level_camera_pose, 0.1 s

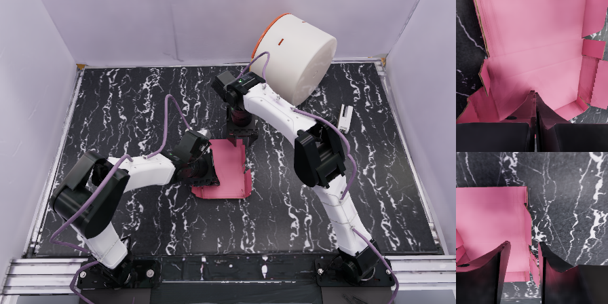R 41 878 561, 5 98 20, 100 -5 0, 37. L -39 928 450, 45 81 38, 88 -46 -7, 0. Camera 946, 0 86 51, 100 0 0
R510720390505598520600495500037 L490732363545581538588454493000

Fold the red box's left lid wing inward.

R509726390506599515600494501038 L489734361542583537590457494000
